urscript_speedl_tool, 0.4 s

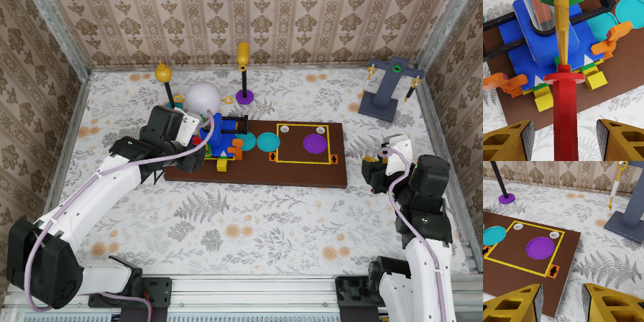R 294 761 437, -23 43 87, 97 0 25, 28. L -154 791 483, 25 81 53, 91 -1 -42, 44. Camera 959, -2 87 50, 100 3 0

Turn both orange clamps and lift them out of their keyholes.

speedl(in_tool([0.000, 0.000, 0.000, 0.00, 0.00, 0.00]), a=5) # right
rq_move(177) # right
speedl(in_tool([0.000, -0.001, 0.002, 0.00, 0.00, 0.00]), a=5) # left
rq_move(135) # left
